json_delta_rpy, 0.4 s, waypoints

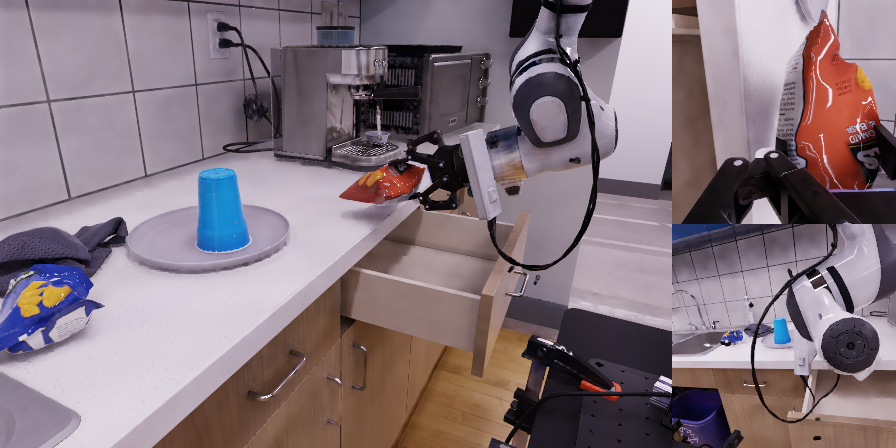R 504 -329 78, 94 10 -34, 34 2 94, 63. Camera 177 443 317, 48 -80 -36, -86 -51 0

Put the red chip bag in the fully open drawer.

{"arm": {"position": {"x": -33.2, "y": -54.8, "z": 3.7}, "rotation": {"roll": -0.1, "pitch": 9.9, "yaw": -8.3}, "grip": 0.67}}
